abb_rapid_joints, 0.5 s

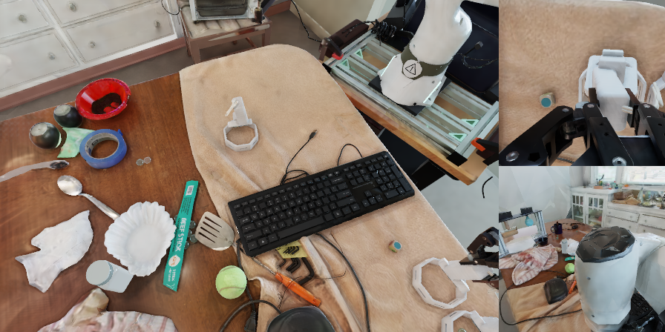R joints 24 20 19 -120 -13 131 66, 416 362 114, -5 -12 -99, 27 96 -13, 28. Camera 772 128 638, -32 -34 -88, -74 67 1
MoveAbsJ [23.6,19.9,18.8,-119.7,-13.1,130.5,66.0], vmax, fine, tool0;
g_MoveTo 27.8;

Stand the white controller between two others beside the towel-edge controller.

MoveAbsJ [24.7,21.4,17.5,-118.4,-15.6,130.6,69.3], vmax, fine, tool0;
g_MoveTo 0.3;
